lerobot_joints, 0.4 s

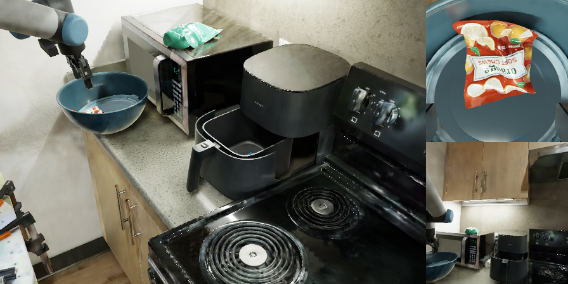R joints -154 -80 108 -125 -93 203, 438 351 183, 13 1 -99, -6 100 0, 85. Camera 123 -902 787, 44 70 -56, 85 -53 0
{"j1.pos": -153.7, "j2.pos": -80.0, "j3.pos": 108.1, "j4.pos": -125.1, "j5.pos": -93.0, "j6.pos": 202.7, "grip.pos": 100}

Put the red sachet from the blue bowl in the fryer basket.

{"j1.pos": -156.1, "j2.pos": -73.5, "j3.pos": 107.8, "j4.pos": -124.8, "j5.pos": -87.6, "j6.pos": 201.8, "grip.pos": 100}
